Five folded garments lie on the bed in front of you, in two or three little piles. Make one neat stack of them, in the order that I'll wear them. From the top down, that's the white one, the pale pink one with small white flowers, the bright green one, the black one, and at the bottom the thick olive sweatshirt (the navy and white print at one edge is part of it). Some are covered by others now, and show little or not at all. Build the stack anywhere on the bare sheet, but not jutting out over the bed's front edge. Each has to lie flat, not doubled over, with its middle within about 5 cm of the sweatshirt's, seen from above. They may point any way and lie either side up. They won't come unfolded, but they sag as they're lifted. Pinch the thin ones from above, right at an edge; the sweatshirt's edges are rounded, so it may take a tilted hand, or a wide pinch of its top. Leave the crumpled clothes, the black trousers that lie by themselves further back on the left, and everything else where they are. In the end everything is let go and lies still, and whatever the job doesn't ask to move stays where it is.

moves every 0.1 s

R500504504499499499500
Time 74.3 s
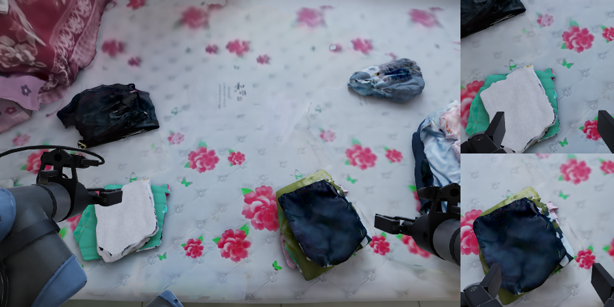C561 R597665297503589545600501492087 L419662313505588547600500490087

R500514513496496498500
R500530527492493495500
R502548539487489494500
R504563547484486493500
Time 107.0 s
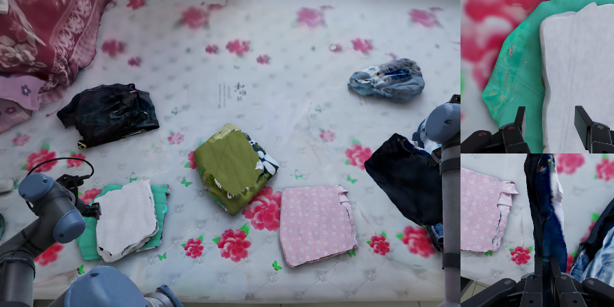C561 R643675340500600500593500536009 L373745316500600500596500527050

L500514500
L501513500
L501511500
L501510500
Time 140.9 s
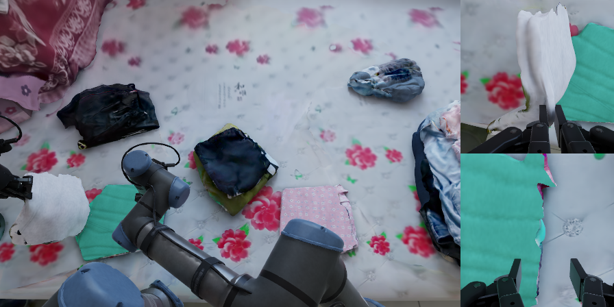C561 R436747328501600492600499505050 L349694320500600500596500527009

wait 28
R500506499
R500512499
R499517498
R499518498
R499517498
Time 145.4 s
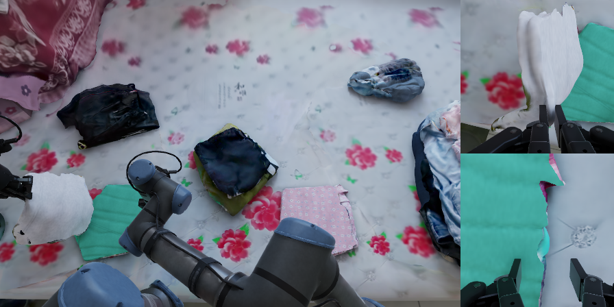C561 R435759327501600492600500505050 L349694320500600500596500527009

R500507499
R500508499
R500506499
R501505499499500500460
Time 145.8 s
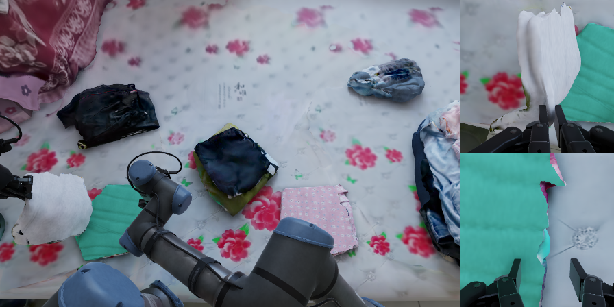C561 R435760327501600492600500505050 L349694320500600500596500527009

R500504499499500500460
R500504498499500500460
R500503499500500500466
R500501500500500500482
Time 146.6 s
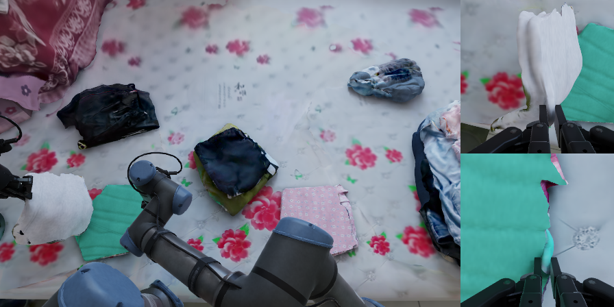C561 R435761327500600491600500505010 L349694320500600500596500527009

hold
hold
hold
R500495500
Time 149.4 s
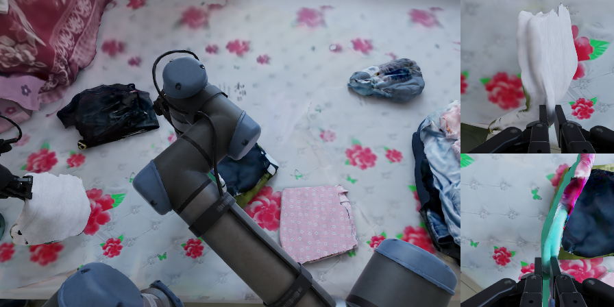C561 R476663341493599508574500567009 L349694320500600500596500527009

R542440493505488500491
R527464495503493500491
R512484498502496500491
R503495500
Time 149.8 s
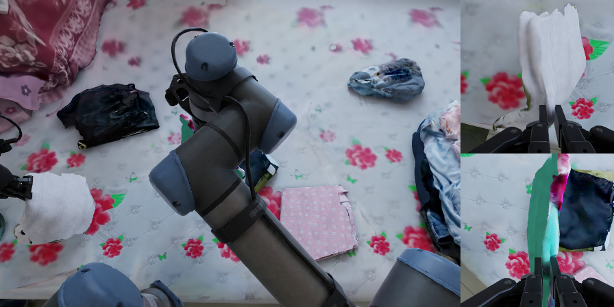C561 R485650339492599511568497573009 L349694320500600500596500527009

hold
hold
hold
hold
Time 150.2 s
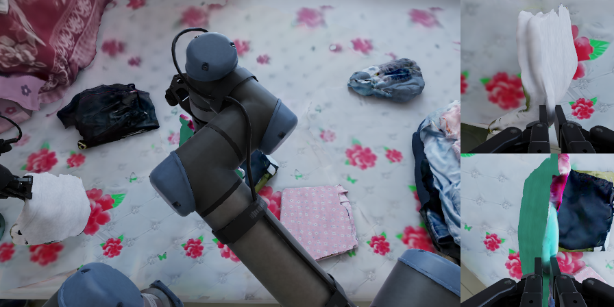C561 R485650339492599511568497573009 L349694320500600500596500527009

hold
hold
hold
hold
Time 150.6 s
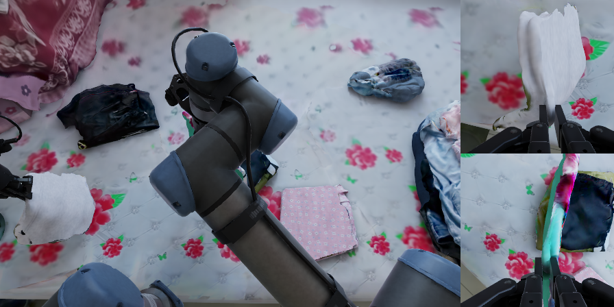C561 R485650339492599511568497573009 L349694320500600500596500527009

hold
hold
hold
hold
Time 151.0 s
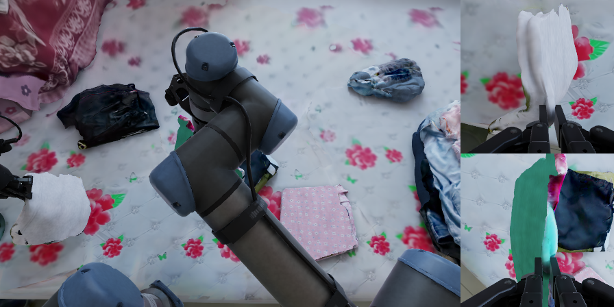C561 R485650339492599512568497573009 L349694320500600500596500527009

hold
hold
hold
hold
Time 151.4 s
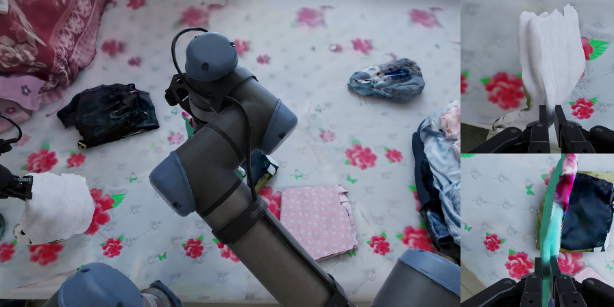C561 R485650339492599512568497573009 L349694320500600500596500527009

hold
hold
hold
hold
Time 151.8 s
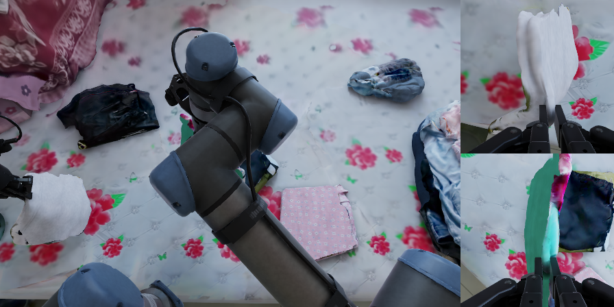C561 R485650339492599512568497573009 L349694320500600500596500527009

hold
hold
hold
hold
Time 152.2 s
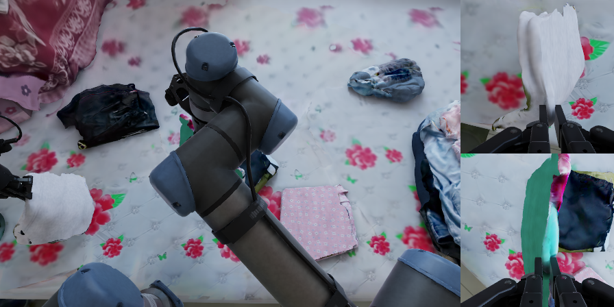C561 R485650339492599512568497573009 L349694320500600500596500527009

hold
hold
hold
hold
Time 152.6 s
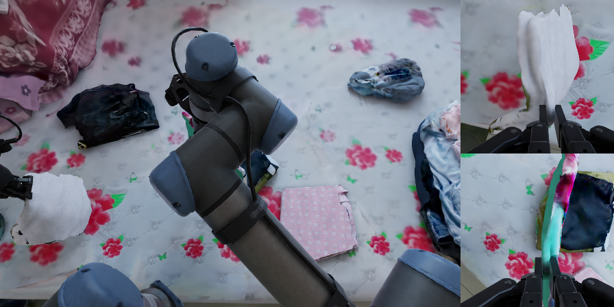C561 R485650339492599512568497573009 L349694320500600500596500527009

hold
hold
hold
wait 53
R499508510
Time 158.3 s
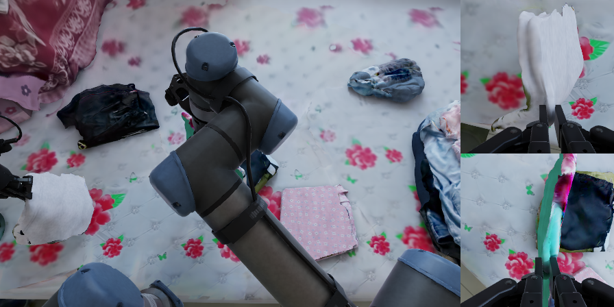C561 R485650340492599512568497573009 L349694320500600500596500527009

R499529537501498500492
R501561575502495499492
R510594608503493498492
R510570577502495498492
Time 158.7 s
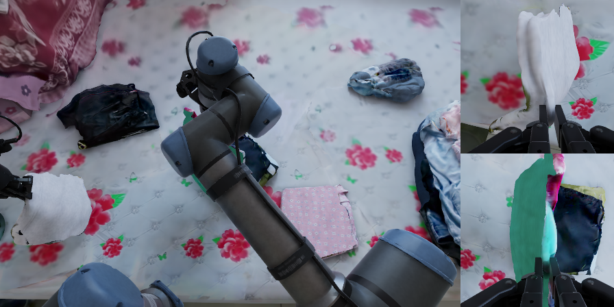C561 R487672366492599514563494577009 L349694320500600500596500527009

R523583585503495499492
R539601594504493498492
R537592583503494498492
R545593571502494497492
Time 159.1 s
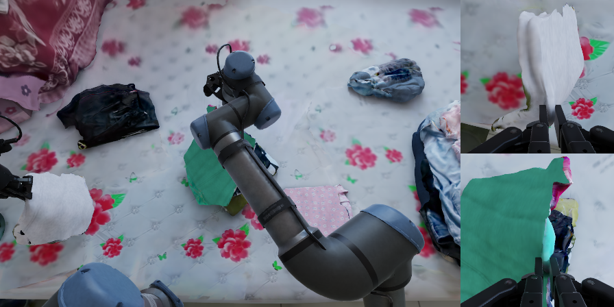C561 R499702394493598517557490581008 L349694320500600500596500527009

R552593565502495498492
R547583557502495498492
R540564538501496498492
R526542522501497499492
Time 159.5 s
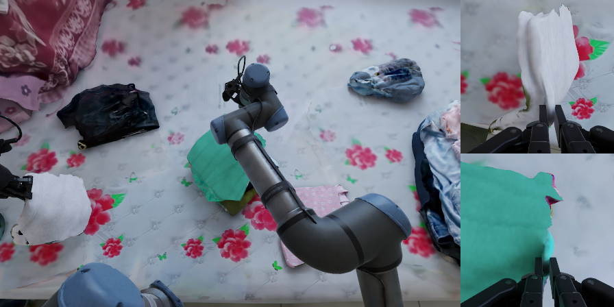C561 R515728412494598519552486584009 L349694320500600500596500527009

R523536519
R506512504
R500505499
R500504499
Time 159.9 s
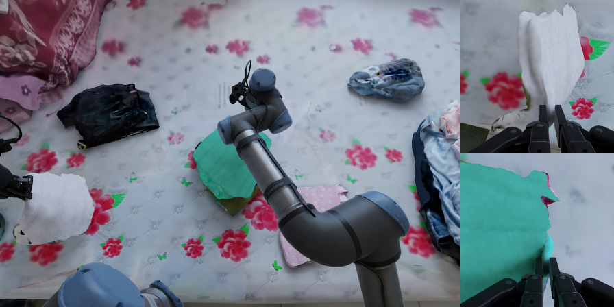C561 R519733415494598520552486584008 L349694320500600500596500527009

R500503500
R500503500
R500503500
hold
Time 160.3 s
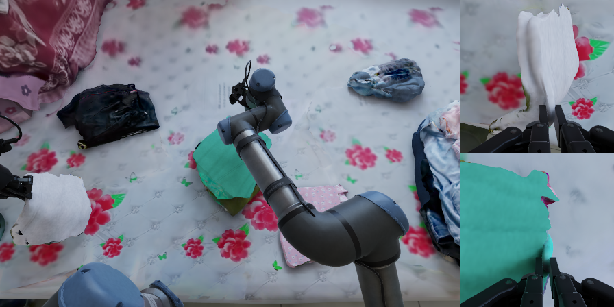C561 R519733415494598520552486584008 L349694320500600500596500527009

hold
hold
hold
hold
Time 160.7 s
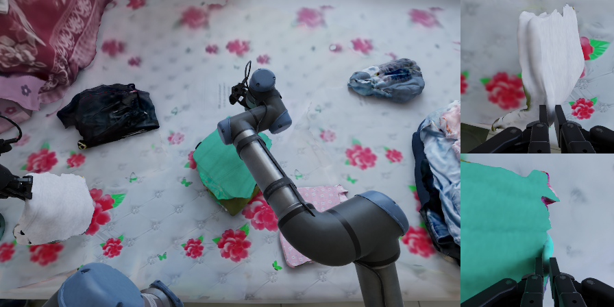C561 R519734415494598520552486584008 L349694320500600500596500527009

hold
hold
hold
hold
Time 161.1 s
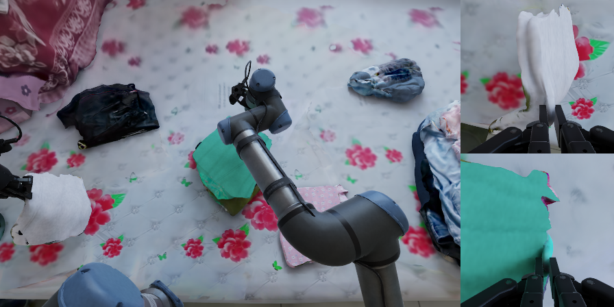C561 R519734415494598520552486584008 L349694320500600500596500527009

hold
hold
hold
hold
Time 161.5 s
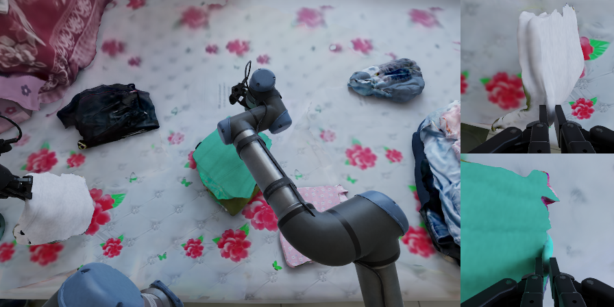C561 R518734415494598520552486584008 L349694320500600500596500527009

hold
hold
hold
hold
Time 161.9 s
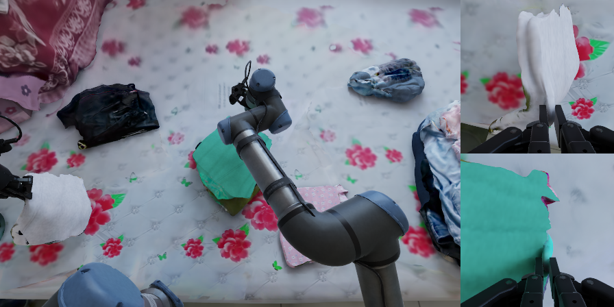C561 R518734415494598520552486584008 L349694320500600500596500527009

hold
hold
hold
hold
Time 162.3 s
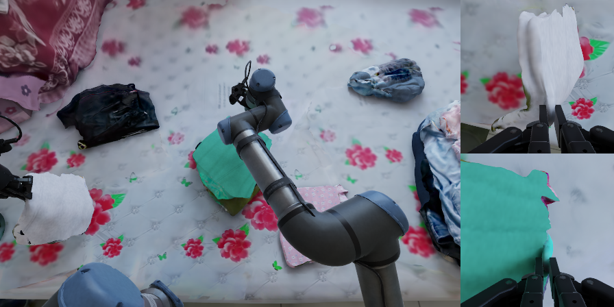C561 R518734415494598520552486584008 L349694320500600500596500527009

hold
hold
hold
hold
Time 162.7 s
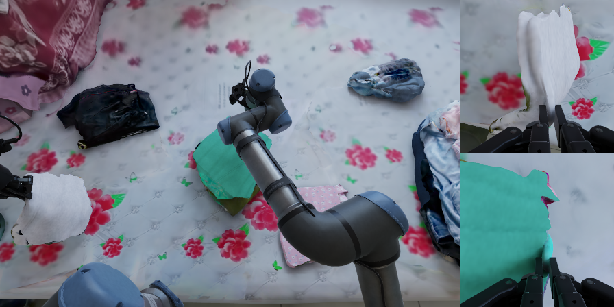C561 R518734415494598520552486584008 L349694320500600500596500527009

hold
hold
hold
hold
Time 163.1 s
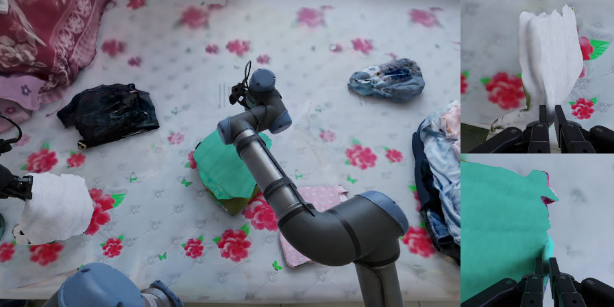C561 R518734415494598520552486584008 L349694320500600500596500527009

hold
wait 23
R500506500
R500511500
R500514499
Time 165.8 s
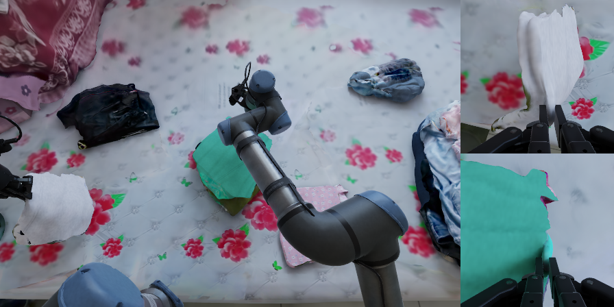C561 R518735415494598520552486584006 L349694320500600500596500527009

R501512499
R501510499500500499495
R501506501500500499515
R502504502500500499515
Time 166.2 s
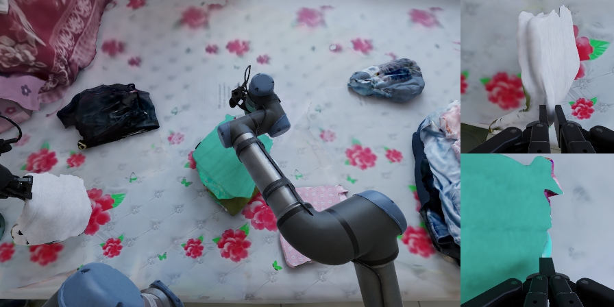C561 R519738415495598520552485584006 L349694320500600500596500527009

R502500505499500500530
R503498506499500500517
R503497505500500500514
R502495503500500500522
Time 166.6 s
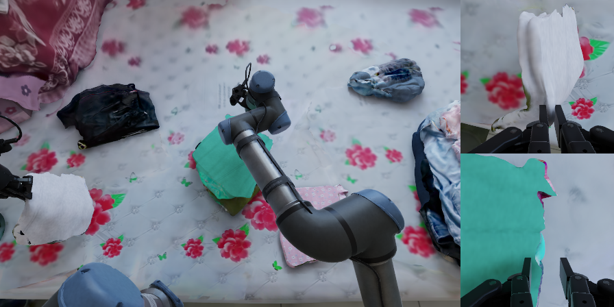C561 R519738417495598520551486585030 L349694320500600500596500527009

R503491503500500500520
R502485503500500500520
R501485501500500500507
R500484500
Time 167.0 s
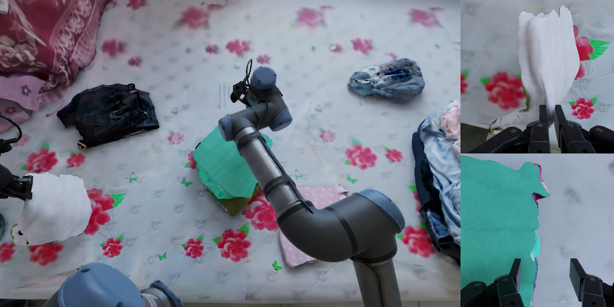C561 R520734418495598520551486585050 L349694320500600500596500527009

R500487500
R500492500
R500497499
R500497499
